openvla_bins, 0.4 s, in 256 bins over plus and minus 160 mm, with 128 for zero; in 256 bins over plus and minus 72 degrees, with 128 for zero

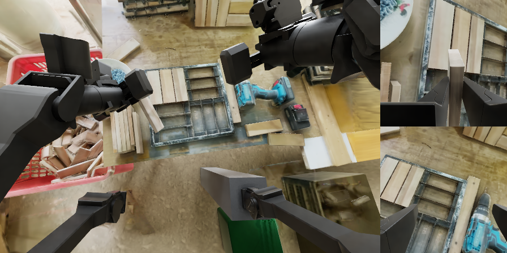R 127 -169 329, -29 -37 88, 89 -44 11, 76. L -159 -91 423, 30 -25 92, 86 -34 -37, 9. Camera 537, 7 -23 -97

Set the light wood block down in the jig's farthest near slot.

53 144 132 117 126 84 207 145 120 112 171 156 108 0
